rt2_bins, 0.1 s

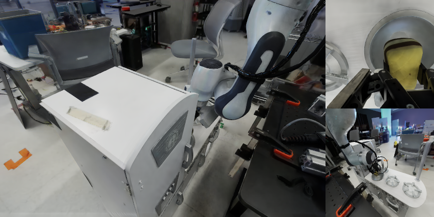R 603 74 68, 16 3 -99, 2 100 4, 41. Camera 366 533 623, 48 -59 -65, -78 -63 1

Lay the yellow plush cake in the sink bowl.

0 129 130 126 129 128 128 251
